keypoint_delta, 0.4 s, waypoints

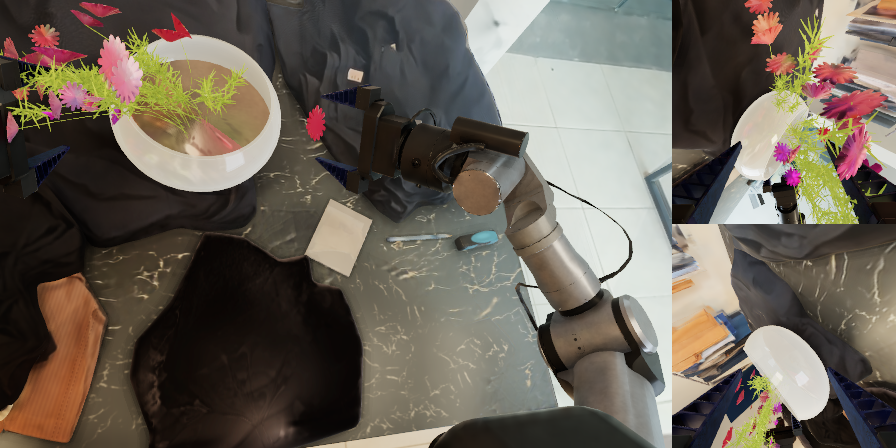R 188 685 471, -65 56 52, 13 75 -65, 102. L -187 642 398, 40 50 77, -8 -82 57, 103. Camera 851, 27 88 39, 96 -29 0

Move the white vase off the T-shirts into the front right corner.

R497497504505482510488494507 L492505500491499502513494499
